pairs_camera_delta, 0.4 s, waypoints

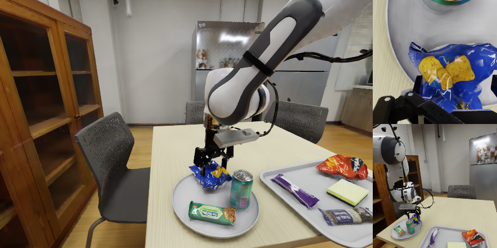R 95 170 568, -2 95 30, -89 12 -45, 88. Camera 394, 0 -95 -32

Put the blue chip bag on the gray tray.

position x=-2 y=+3 z=+8 rotation rx=+1.0 ry=+0.8 rz=-0.8 grip=-1
